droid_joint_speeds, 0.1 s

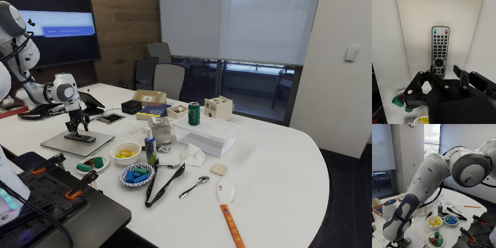R joints 56 58 -15 -96 21 150 107, 493 422 61, 2 -3 -100, 98 20 2, 68. Camera -72 -651 614, 76 48 -43, 53 -85 -2

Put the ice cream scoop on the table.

[-0.24, -0.08, -0.15, -0.06, -0.23, -0.24, -0.53, 0.23]
